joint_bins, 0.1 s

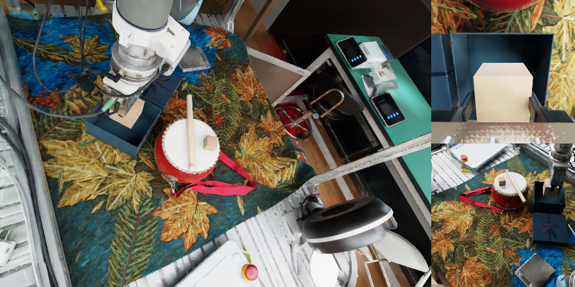R joints -34 -89 103 -103 -90 -79, 458 -179 125, 0 0 -100, 70 -71 0, 59. Camera 772 -317 668, -24 50 -83, 38 84 40

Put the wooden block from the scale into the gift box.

128 129 129 126 128 128 43
